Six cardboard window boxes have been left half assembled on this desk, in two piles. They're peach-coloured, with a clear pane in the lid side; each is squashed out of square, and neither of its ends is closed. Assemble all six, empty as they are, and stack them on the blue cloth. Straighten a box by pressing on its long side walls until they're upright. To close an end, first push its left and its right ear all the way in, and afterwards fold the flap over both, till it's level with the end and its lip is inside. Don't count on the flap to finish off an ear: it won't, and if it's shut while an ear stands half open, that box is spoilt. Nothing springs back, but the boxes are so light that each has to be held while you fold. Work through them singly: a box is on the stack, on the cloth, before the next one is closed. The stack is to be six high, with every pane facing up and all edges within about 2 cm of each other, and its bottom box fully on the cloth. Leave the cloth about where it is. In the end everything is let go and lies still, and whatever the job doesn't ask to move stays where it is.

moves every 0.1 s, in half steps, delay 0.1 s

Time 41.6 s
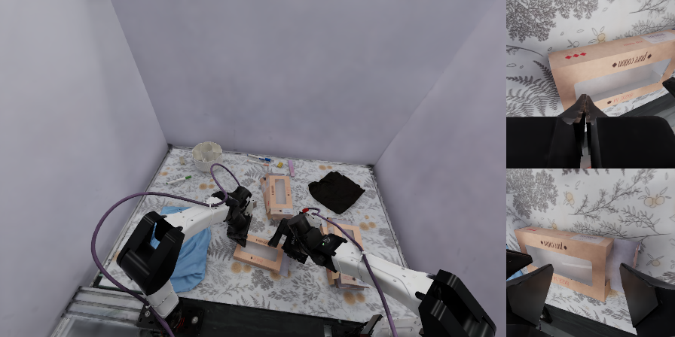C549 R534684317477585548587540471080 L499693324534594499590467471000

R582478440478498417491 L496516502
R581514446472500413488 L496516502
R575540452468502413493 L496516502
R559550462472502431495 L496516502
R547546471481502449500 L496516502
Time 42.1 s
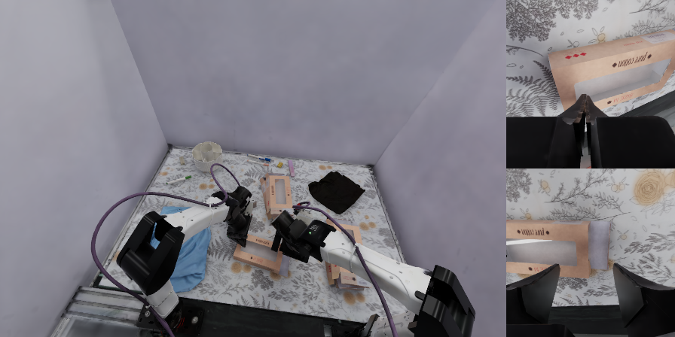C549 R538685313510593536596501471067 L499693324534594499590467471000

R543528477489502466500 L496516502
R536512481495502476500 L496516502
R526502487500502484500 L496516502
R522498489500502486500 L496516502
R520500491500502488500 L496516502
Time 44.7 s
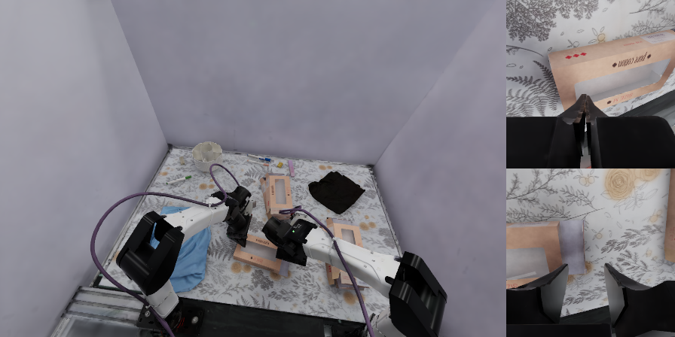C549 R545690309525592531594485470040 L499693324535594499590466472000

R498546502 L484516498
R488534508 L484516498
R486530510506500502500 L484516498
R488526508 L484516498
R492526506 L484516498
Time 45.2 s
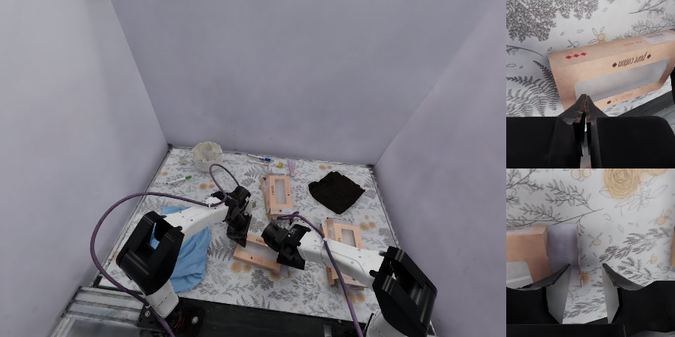C549 R545698309527591530594482471039 L499693324535594499590466472000

R488514510504502500480 L484516498
R482504516504502498480 L484516498
R488504512502502494467 L484516498
R500504508498502490480 L484516498
R506504504498502488489 L484516498500502506500
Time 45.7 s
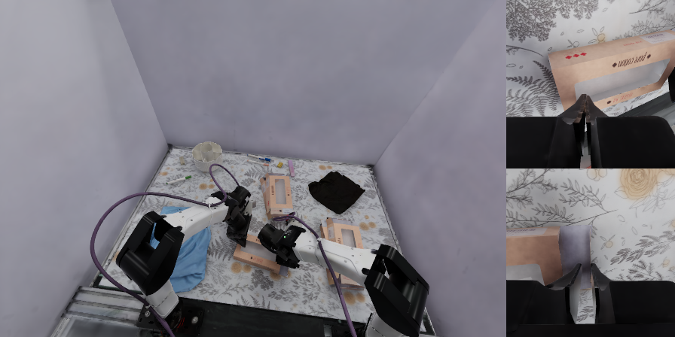C549 R543698309528591531594481471003 L499693324535594498590466472000

R502504504498502490500 L484516498500502506500
R498498506498502490500 L484516498500502506500
R496492508500502490500 L484516498500502506500
R492486510500502490499 L484516498500502506500
R484480512500502492499 L484516498500502506500
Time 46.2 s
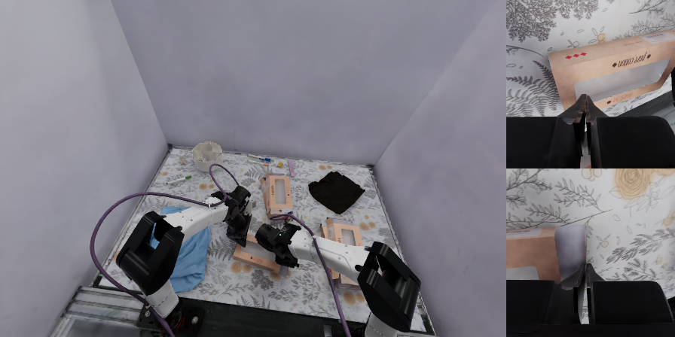C549 R543698309532590529593476472002 L499693324535594498590466472000

R478478515502502494499 L484516498500502506500
R472476515 L484516498500502506500
R468478517504502500514 L484516498500502506500
R466482515504502504508 L484516498500502506500
R458474515504500512507 L484516498500502506500
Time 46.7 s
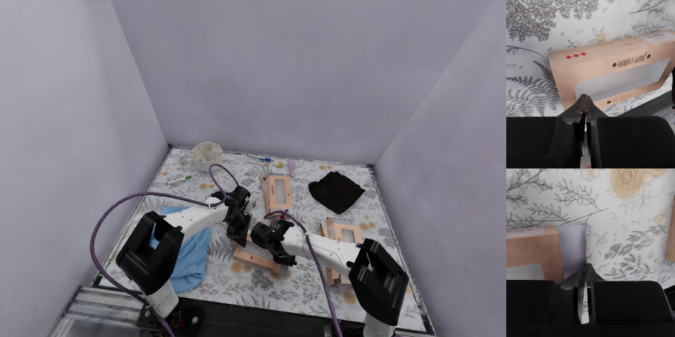C549 R541696310537589527591470472012 L499693324535593498590466472000

R460464511505500520500 L484516498500502506500
R456454513507498538500 L484516498500502506500
R452444513507496554500 L484516498500502506500
R476438509518500566491 L484516498500502506500
R502438506526502567491 L484516498500502506500
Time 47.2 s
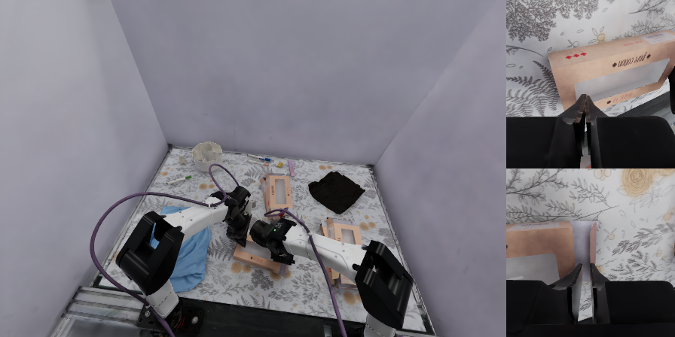C549 R539692310525592530594484471004 L499693324536593498589465472000

R508456506521502549500 L484516498500502506500
R490470512515498534500 L484516498500502506500
R468484519509494522500 L484516498500502506500
R472496513502494514500 L484516498500502508500
R480498507500494510500 L484516498500502508500
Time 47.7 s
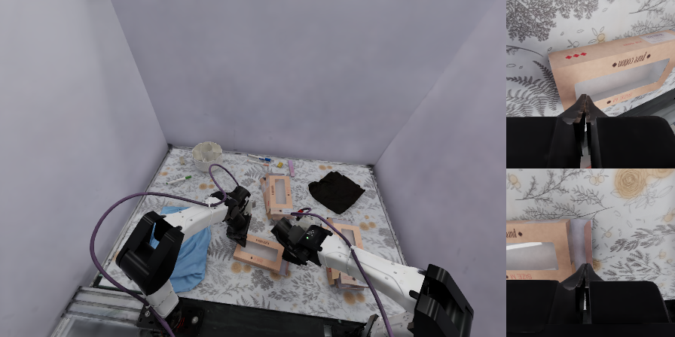C549 R541687310509592538595504468000 L499693324536593498589465472000

R484498504498494508500 L484516498500502508500
R488498504498496506500 L484516498500502508500
R492498502 L484516498500502508500
R496498502 L484516498500502508500
L484516498500502508500
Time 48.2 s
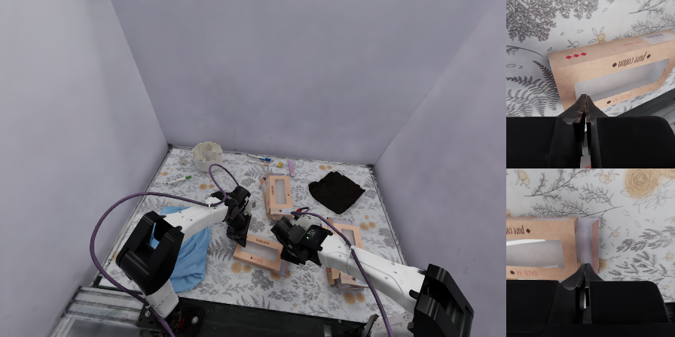C549 R540687310505593538595507470000 L499693324536593498589465472000

L484516498500502508500
R500498504 L484516498500502508500
L484516498500502508500
R498498502 L484516498500502508500
R498496502 L484516498500502508500
R498496502 L484516498500502508500
R498496502 L484516498500502508500
R498496502 L484516498500502508500
R504492500509496526500 L484516498500502508500
R510490496515492550500 L484516498500502508500
R530502489522494563500 L484516498500502508500
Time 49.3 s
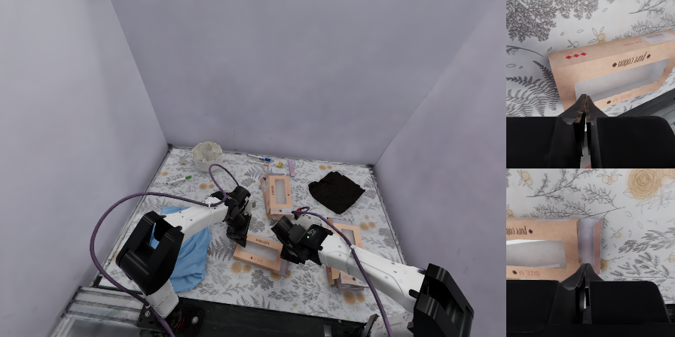C549 R543688310496592539594517469000 L499693324536593498589465472000

R534504493526496569500 L484516498500502508500
R516522502526496557500 L484514498500502508500
R506542506521498543500 L484516498500502508500
R486550504513496526500 L484516498500502508500
R476546507508496516500 L484516498500502508500
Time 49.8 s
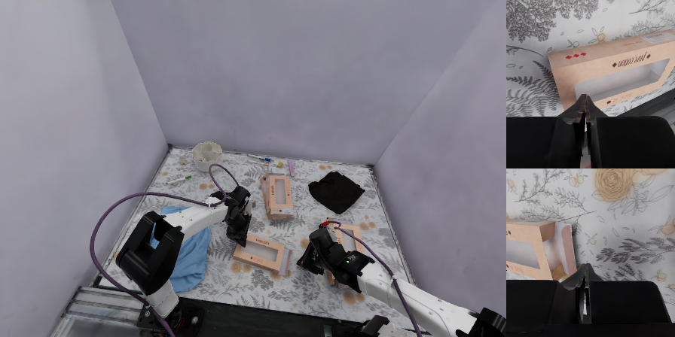C549 R550696308476585547585541469000 L499693324536593498589465472000

R470524511508494512500 L484516498500502508500
R474514509508494512500 L484516498500502508500
R482506500506494510500 L484516498500502508500
R486504494504494508500 L484516498500502508500
R490506490502496506500 L484516498500502508500
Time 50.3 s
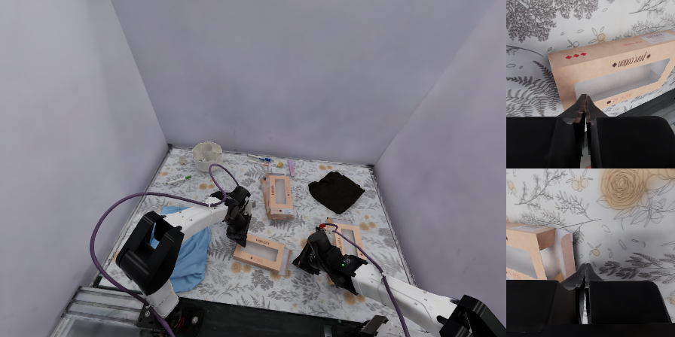C549 R547698310472582550584546471000 L499693324536593498589465472000

R494508488500496504500 L484516498500502508500
R496510486 L484516498500502508500
R496506488 L484516498500502508500
R496502494 L484516498500502508500
R496498500 L484514498500502506500
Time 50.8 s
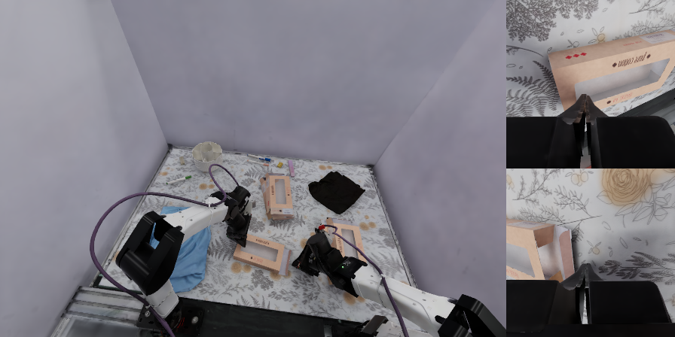C549 R547699309470582549584547472000 L499693324536593498589465472000

R498496502 L484514498500502508500
L484516498500502508500
L484516498500502508500
L484516498500502508500
L484516498500502508500
R490490514504502500500 L484516498500502508500
R479480531508504500500 L484516498500502508500
R479482527506506498500 L484516498500502508500
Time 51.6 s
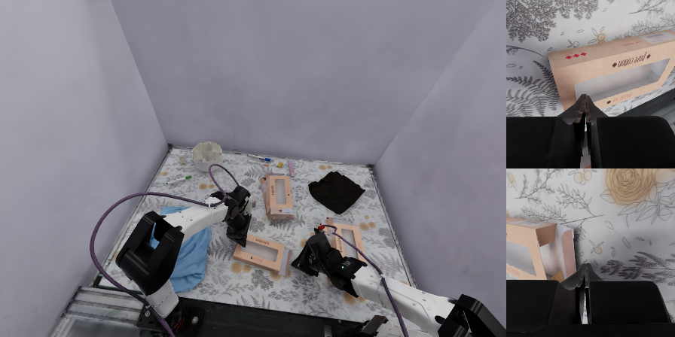C549 R546699309469582549584547473000 L499693324536593498589465472000

R481484523502506496500 L484514498500502508500
R486484518500508496500 L484516498500502508500
R481478521502508498500 L484516498500502508500
R475474523502506500500 L484516498500502508500
R469472525504506502500 L484514498500502508500
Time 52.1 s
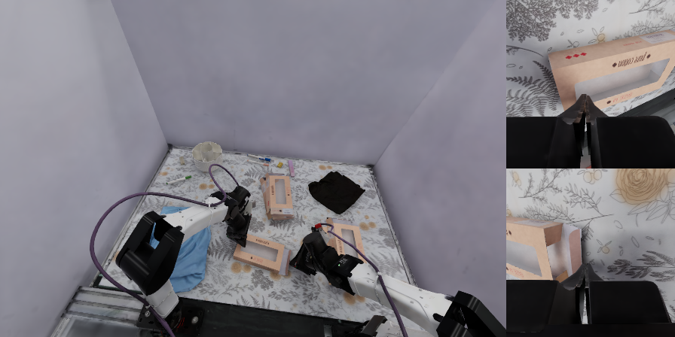C549 R545698309473583549586543473000 L499693324536593498589465472000

R463470527504506506500 L484516498500502508500
R457468529504506508500 L484516498500502508500
R447466533506504512500 L484516498500502508500
R439464538508504514500 L484516498500502508500
R427464540510502518500 L484516498500502508500
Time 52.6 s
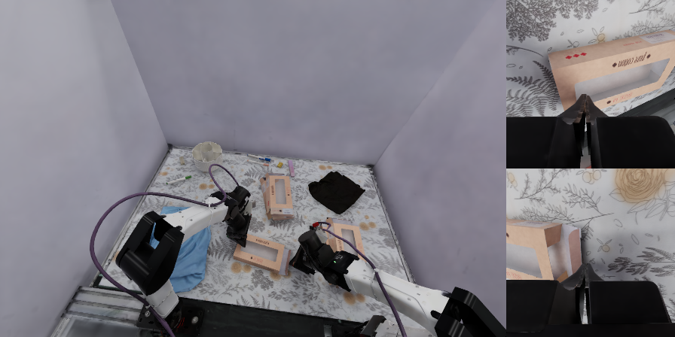C549 R545698309480586547588537471000 L499693324536593498589465472000

R415458544513500522500 L484516498500502508500
R415458542513498526500 L482516494498500508500
R417454538513496532500 L480516493496500510500
R443456526513496536500 L502482514506500504500
R468460513511496538500 L527450535514500498500
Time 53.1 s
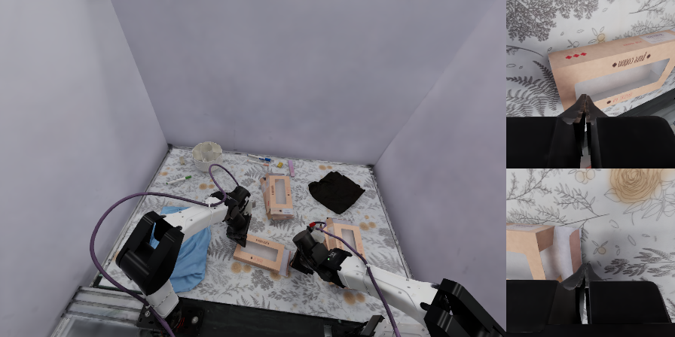C549 R545699309485588545590531470000 L499693324536593498589465472000

R466454517515496542500 L481450549542494505500
R473452521517498538500 L438450560568488508500
R487468520515502524500 L405454539578484508500
R496484512510502514500 L399448529582482504500
R506492508508506510500 L443472536562486498500
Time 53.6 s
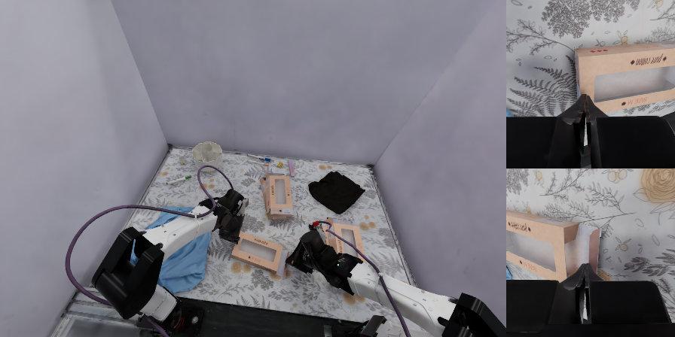C549 R541694310467580551583550476000 L485689326528591531594481470000

R508488512510508510500 L481504535538492499500
R498504512504508506500 L513522532520496497500
R488522508500506502500 L525528523512498498500
R488524508498506500500 L534526509510500496500
R494522506498506498500 L542526501508504496500
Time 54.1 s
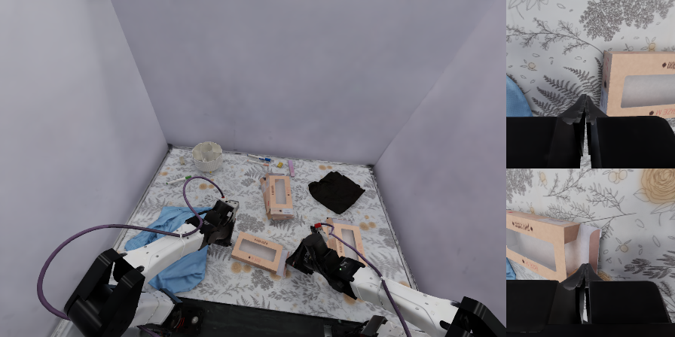C549 R540696310466578552582552476000 L484695328526588539595486471000

R500510508500506500500 L534516501506502496500
R500504508502506500500 L524502507506500494500
R500504508 L514486516508498494500
R502506506 L512482516508498494500
R504508506 L510484512506500494500
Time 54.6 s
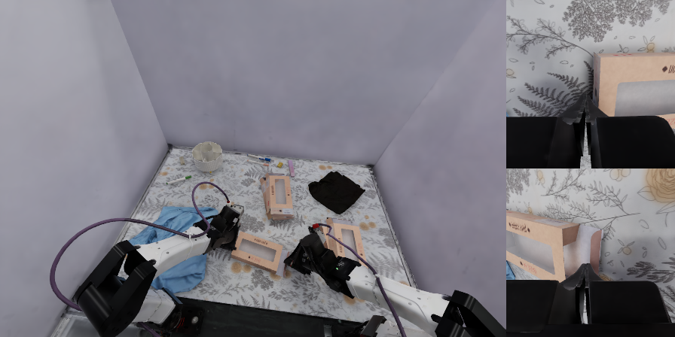C549 R539696311466578553581553475000 L487699327526588539594486470000

R506506504 L510484510506500494500
R504504504 L510484508506500496500
R504502502 L508486506
L506488504
L504488506
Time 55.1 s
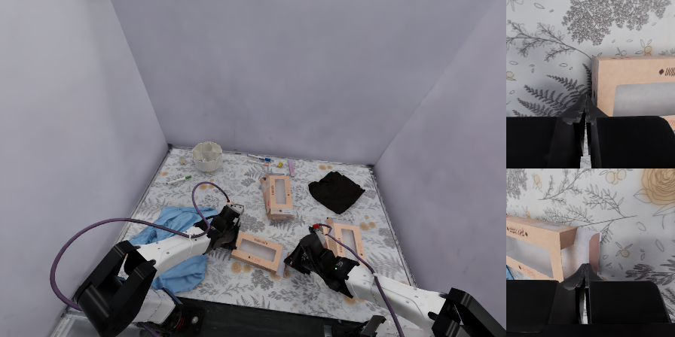C549 R540697311467578553581552474000 L488698327527587541594485470000

L504488504
L504492504
L502496502
hold
hold
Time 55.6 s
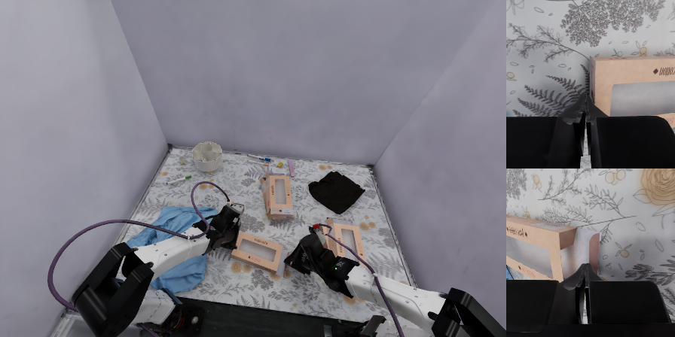C549 R540697311467578553581552474000 L488697328527587542594485470000

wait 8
R506478496496498500500 L496472502498502498500
R510456492494496500500 L492448502496506498500
R520436489496498498500 L492428496494508494500
R526422489496498496500 L490424486492510492500
R526438491493500478540 L493456470474512495500
R530466489485502456540 L501484458460514497500
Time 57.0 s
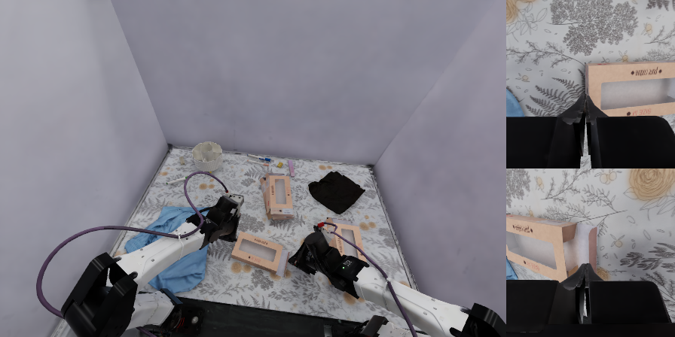C549 R544688310472581552583548470023 L489682331533584542593480468000

R518478490476500437540 L521504457444516496500
R510480488470500423528 L537514455434518494500
R498482490470498421525 L551518459432520494500
R498484492470500423515 L557514460436522494500
R510504488476502437500 L537530463448516497500
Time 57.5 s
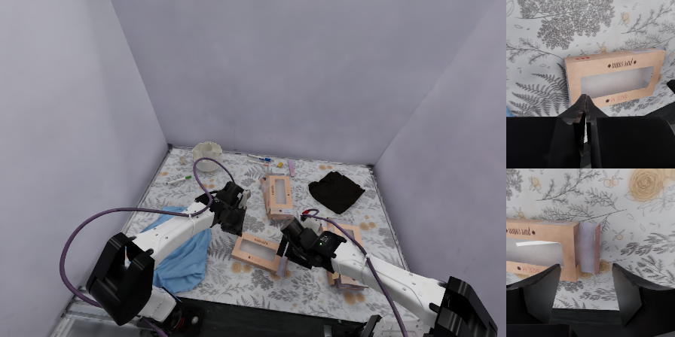C549 R538686312505592539595507470066 L499682331538591515589468468000

R520516485481502450500 L515550464458510503500
R530510483487504468500 L497546460468506505500
R524494489493504480500 L495532464476506505500
R512482496500502490500 L495518470482506500500
R504480502 L497514472484506500500
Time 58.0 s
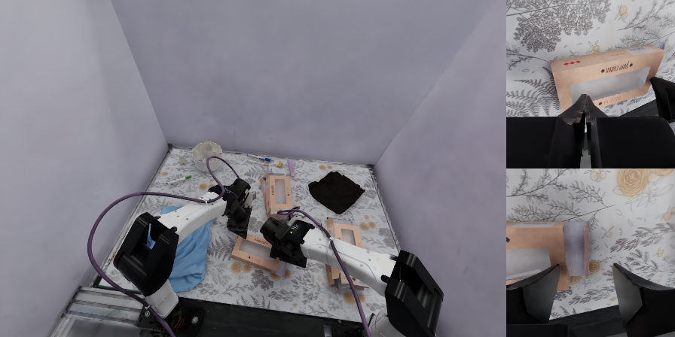C549 R541689310520592532595490469066 L499687329536593505590467471000

R502484500 L497514474486506500500
R500484500 L497514474486506500500
R500486500 L497512478488504500500
R500490500 L498510482490502500500
R502496500 L498506488494502500500
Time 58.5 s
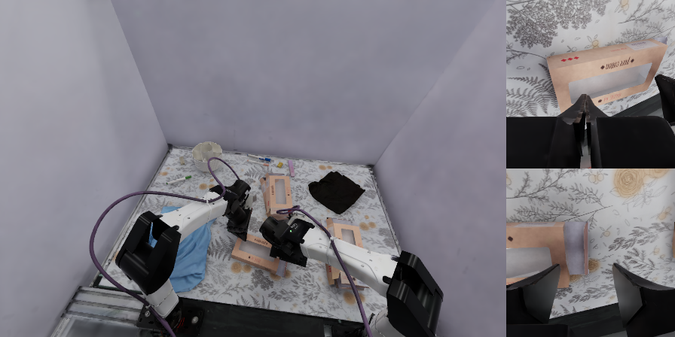C549 R541687310522592533594489469066 L500688327537593500589465471000

L498504492
L498504496
L498504498
L498504498
L498504498
L498504498
L498504498
L498504498
hold
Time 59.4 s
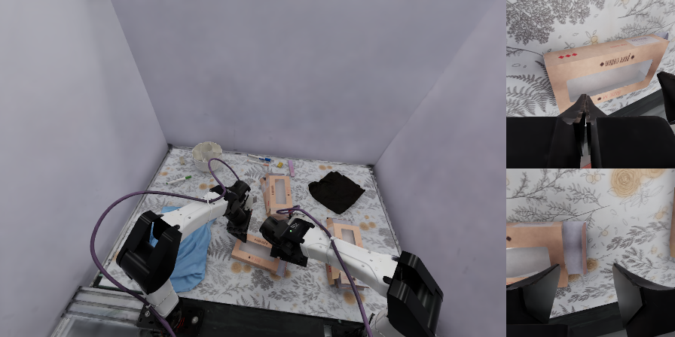C549 R541687310523592533594488469066 L499688326537593498589464471000

hold
hold
hold
R510510496498502496480 L502520500
R522518491496502490480 L502540498502504500500
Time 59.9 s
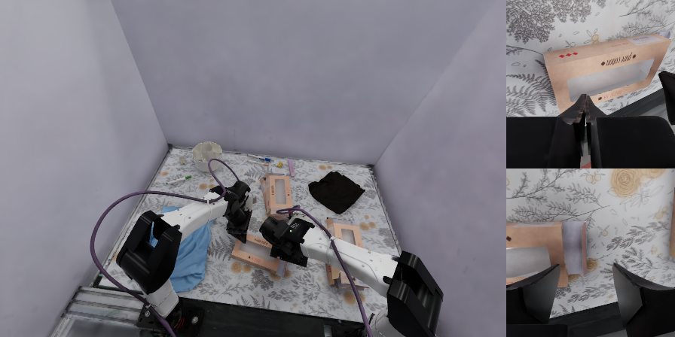C549 R541687310523592533594488469054 L499689325536593498589465471000

R518532494496502490477 L500546498
R514546496498502492491 L498540502502502502500
R512556494498502492494 L494528508506502504500
R512556494498502494500 L488534508506502508500
R508550496 L486532508506502508500
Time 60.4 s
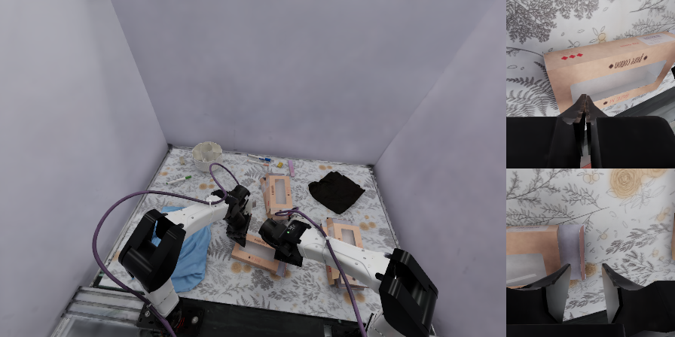C549 R542692310526591532594485468039 L499693324536593496589465471000

R504546496 L482528508506500506500
R506542494 L484522510506502506500
R510540492498500496500 L484518510504502508500
R504528496498500494480 L486518508502502508500
R496520502498500494480 L486518508502502508500
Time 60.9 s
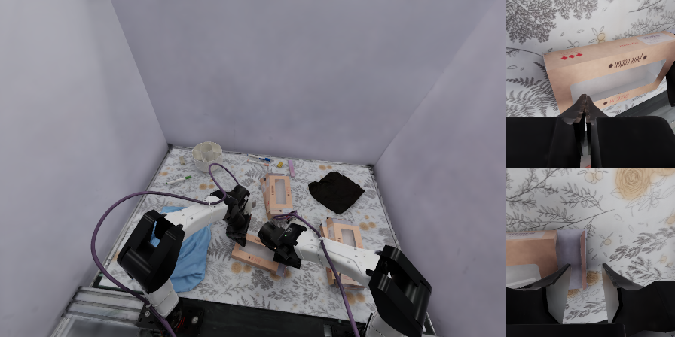C549 R542697310526591532594485468034 L499693324536593497588464470000

R498518498496500490467 L486518508502502508500
R500508500498500490480 L486518508502502508500
R502506498498500492489 L486518508502502510500
R502508496498500492500 L486518508502502510500
R502508498498500494500 L486518508502500508500
